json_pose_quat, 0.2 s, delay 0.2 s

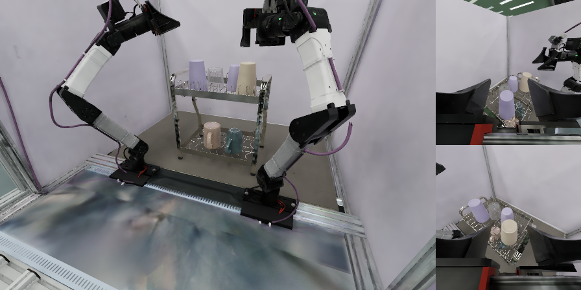R 190 -163 543, 79 60 -8, 61 -79 1, 92. L 173 140 601, 57 -74 35, -79 -61 0, 91. Camera -578 -304 584, 81 29 -51, 34 -94 0
{"right": {"position": [0.190, -0.163, 0.543], "rotation": [0.212, -0.695, -0.240, -0.644], "gripper": 0.092}, "left": {"position": [0.173, 0.140, 0.601], "rotation": [0.364, 0.513, -0.252, 0.735], "gripper": 0.091}}

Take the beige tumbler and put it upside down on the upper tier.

{"right": {"position": [0.188, -0.169, 0.532], "rotation": [0.195, -0.718, -0.240, -0.624]}, "left": {"position": [0.174, 0.140, 0.601], "gripper": 0.092}}
